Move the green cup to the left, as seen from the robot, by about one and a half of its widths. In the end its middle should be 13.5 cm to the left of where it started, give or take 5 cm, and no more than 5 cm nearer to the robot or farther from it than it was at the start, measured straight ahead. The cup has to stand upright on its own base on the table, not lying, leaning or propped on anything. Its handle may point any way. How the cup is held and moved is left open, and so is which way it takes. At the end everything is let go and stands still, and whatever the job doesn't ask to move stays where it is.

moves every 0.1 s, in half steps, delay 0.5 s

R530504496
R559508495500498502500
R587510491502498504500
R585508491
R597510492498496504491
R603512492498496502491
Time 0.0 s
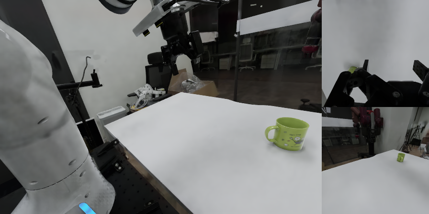C522 R519519356515599496441512580088e422415287

R613512493498494502494
R595510494
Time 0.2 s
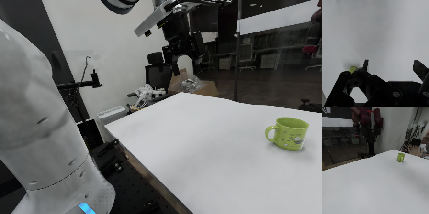C522 R522520356515599497441511580088e423415288

R597512492498496502500
R601512492498496502500
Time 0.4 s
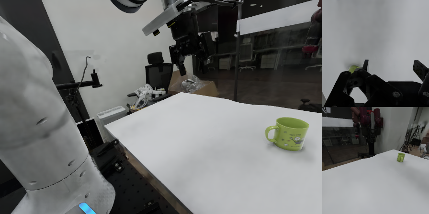C522 R528521355513599497441510580085e429413292

R611514493498494502500
R593510493
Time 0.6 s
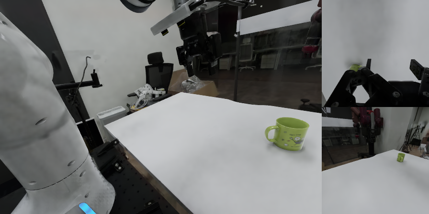C522 R533521355512599498441509580079e432412294

R595514496500496504491
R599518496502496504491
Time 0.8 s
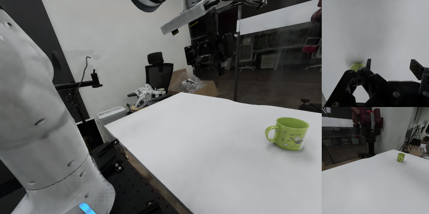C522 R539523354512599498440509579079e437412297

R609518497502496504494
R593516497
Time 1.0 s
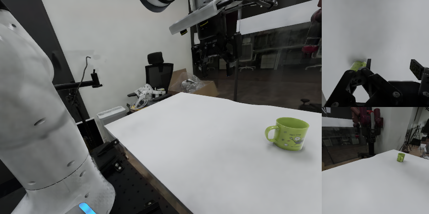C522 R545523353511599497439509579079e442412299

R594520498502496504496
R596522500502496504500
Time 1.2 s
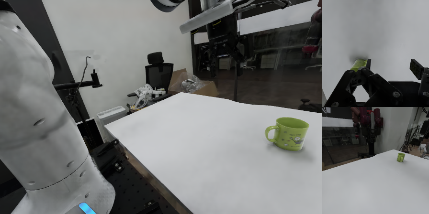C522 R552525352510599497438509578076e448412303

R605524496504496504500
R589518497
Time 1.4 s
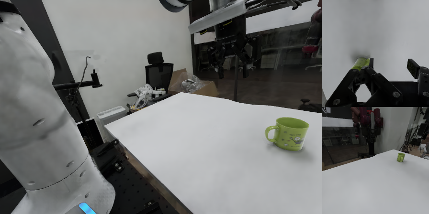C522 R556526352510599497438508578070e452412305

R591522497502496504495
R594526498502496504495
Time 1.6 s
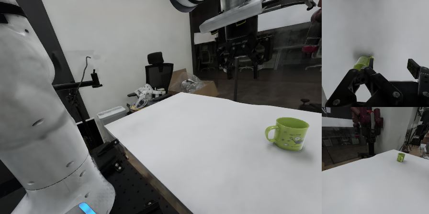C522 R564528351509600497437508577069e458413308

R601528496502496506500
R585524497502498506500
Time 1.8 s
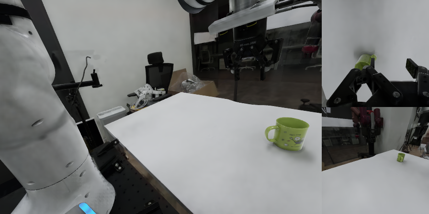C522 R568529351508600497437507577066e462414310

R585530495502496506500
R587532495501496508500
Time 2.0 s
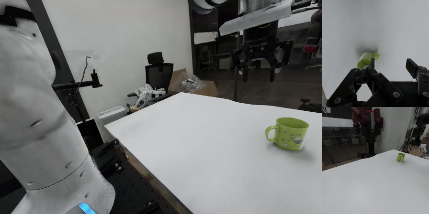C522 R574531350508600498436507577065e467416312

R595536496501496508500
R579530496502496506500
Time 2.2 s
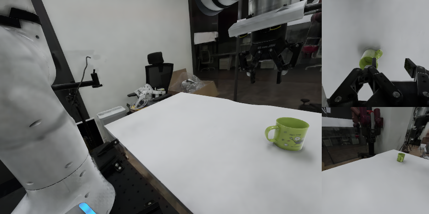C522 R581533350507600498436506576061e473419315

R580538498502496506492
R580544498504496506492
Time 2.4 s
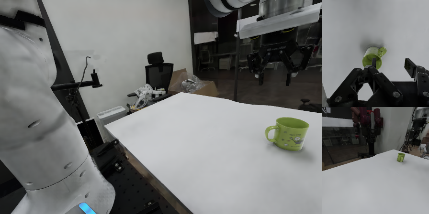C522 R586535349507600498435506576061e477421316

R586548499503496508494
R572540500504496506500
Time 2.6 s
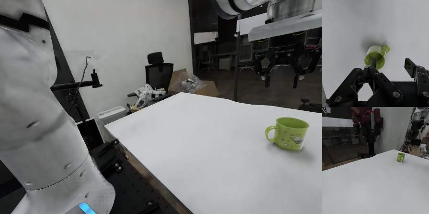C522 R591538348506600498435505576061e482424318

R570550502504496506500
R568558503504496506500
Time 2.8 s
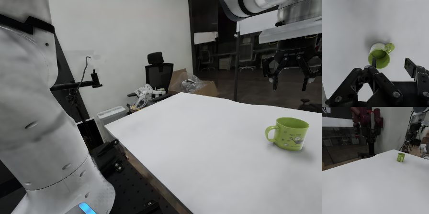C522 R596540348505600498434505575060e487427319

R568564503503496508500
R558554505504496506500
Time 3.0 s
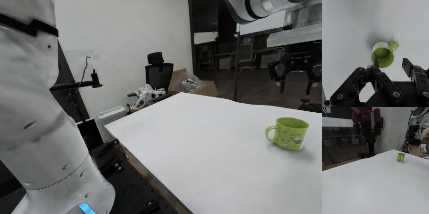C522 R601544347504600498434504575053e491431321

R548552506504498504500
R536548507504498504500
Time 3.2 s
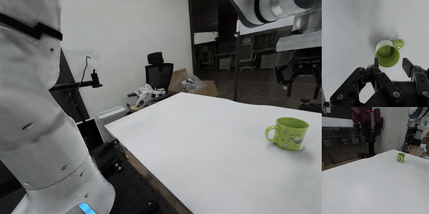C522 R607548346503600498433504574053e497436322

R528540506506498502500
R524534506
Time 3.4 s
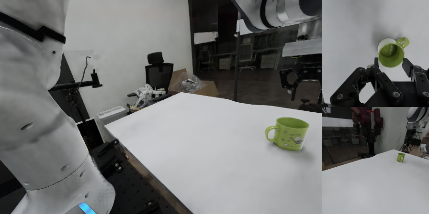C522 R610553346502600498433503574053e501441322

R524528506
R524522506
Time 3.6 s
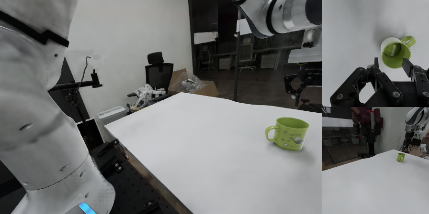C522 R613557345501600498432503574053e504444323

R524518506
R522518506
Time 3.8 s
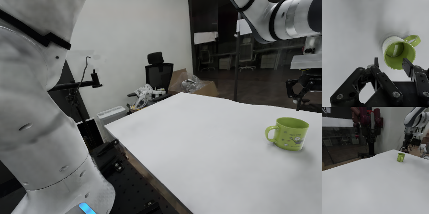C522 R614561346501600498432502574053e506447323

R522518506
R522518506
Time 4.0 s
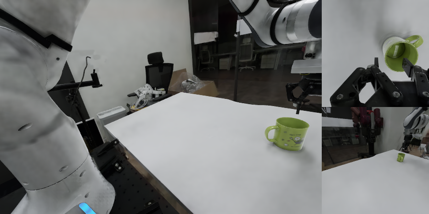C522 R615564345500600498432501573053e508450323

R521512508
R519506508
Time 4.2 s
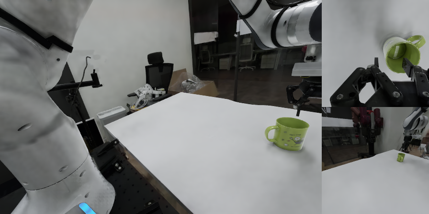C522 R615566345499600498432501573053e508451323

R519502508
R518500505
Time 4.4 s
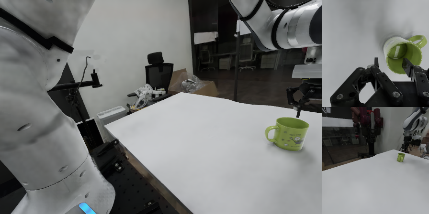C522 R616567345499600498432501573053e509452323

R518498505
R516498505
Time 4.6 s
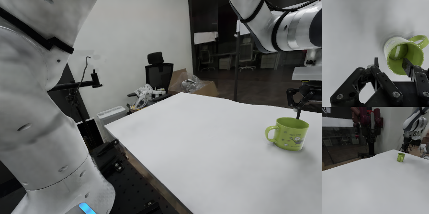C522 R616569345499600498432501573053e510453324

R514500503
R510502503
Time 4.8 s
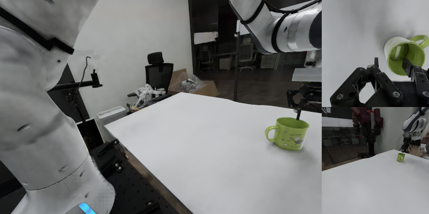C522 R616569345499600498432501573053e510453324

R506502502
hold
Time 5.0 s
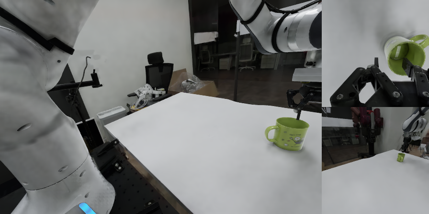C522 R617569346499600498432501573053e510454323

hold
hold
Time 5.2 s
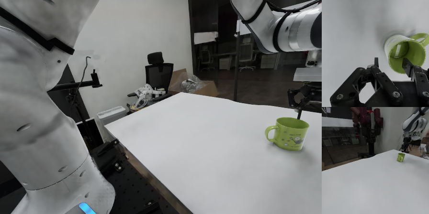C522 R617569346500600499432500573053e510454323

hold
hold
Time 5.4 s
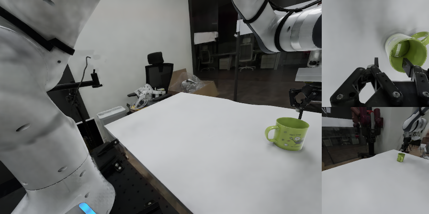C522 R618569346500600500432500573053e511455323

hold
hold
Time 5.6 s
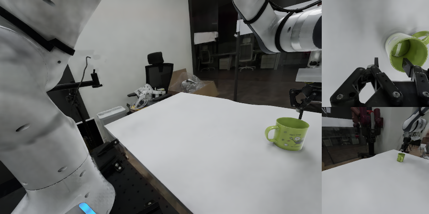C522 R619569346500600500432500573053e511455323

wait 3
R492526499
R486554499
R486572499
R486578501
R490556501
R494530502
R496508502500500500460
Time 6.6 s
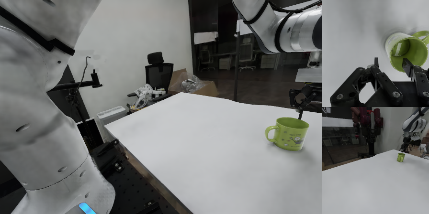C522 R619570346500600500432500573053e511456323

R498498502500500500460
R498496502500500500460
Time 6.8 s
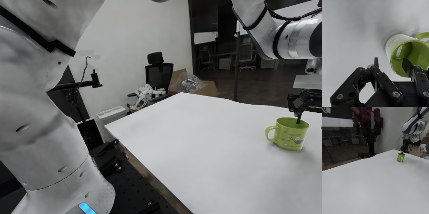C522 R618575346500600500432500573053e512457323

R498496502500500500460
R498496502500500500469
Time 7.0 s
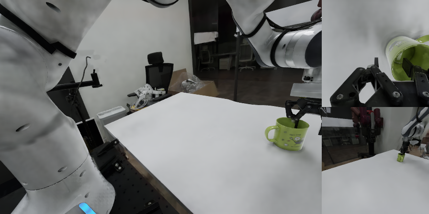C522 R617580346500600500432500573053e513460324

R498496502500500500479
R498496502500500500488
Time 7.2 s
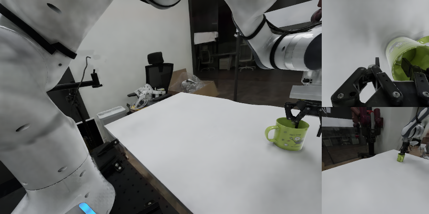C522 R617581346500600500432500573045e513460324

R498498500500500500494
R498498498500500500494
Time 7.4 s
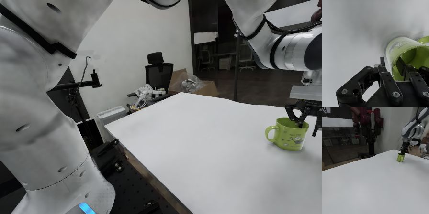C522 R617581346500600500432500573026e513460324

R498498498500500500494
hold
